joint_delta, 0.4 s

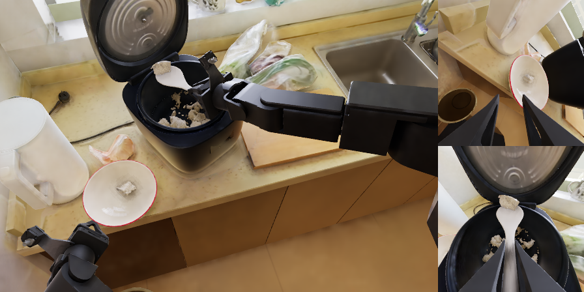R joints -74 23 92 -75 -82 -18 10, 646 -17 218, 75 53 -39, 57 -82 -2, 16. L joints 0 -3 9 116 27 32 -60, 408 284 102, 78 0 -62, 42 -74 53, 40. Camera 113 71 773, 54 -15 -83, -27 -96 0

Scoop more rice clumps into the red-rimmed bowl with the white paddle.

R500502501501499504504484 L500500500500500500500501
